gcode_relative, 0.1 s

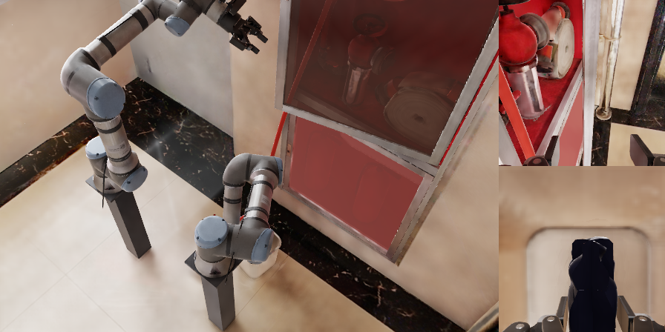R 339 -214 78, 2 12 -99, 99 -17 0, 49. L 529 -74 1182, 20 -86 -47, -97 -23 0, 66. Camera -538 -906 2253, 47 39 -79, 64 -77 0

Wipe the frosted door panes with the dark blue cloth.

T1 G91 G1 X0.0 Y0.0 Z0.0 A0.0 B0.0 C0.0 S87.6
T2 G91 G1 X0.0 Y0.0 Z0.0 A0.0 B0.0 C0.0 S66.1
